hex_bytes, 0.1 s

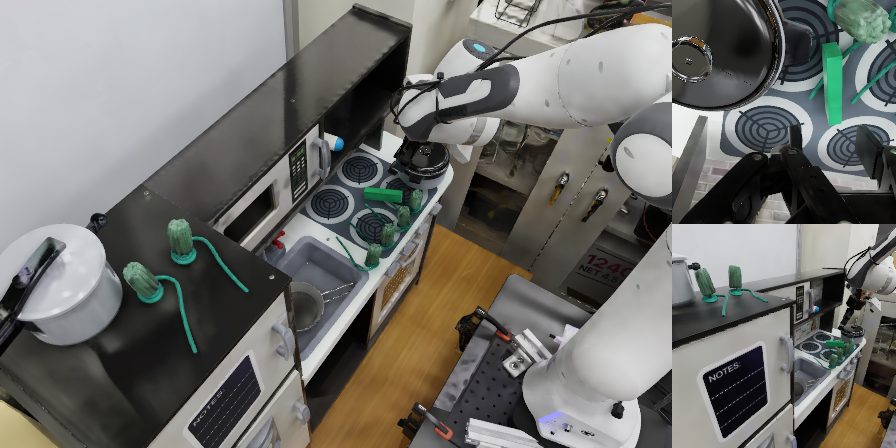R 136 850 788, -32 94 11, -35 -1 -94, 44. Camera 964, 0 81 59, 100 0 0

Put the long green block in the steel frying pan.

7FB81F8457EC7F67BD7EC
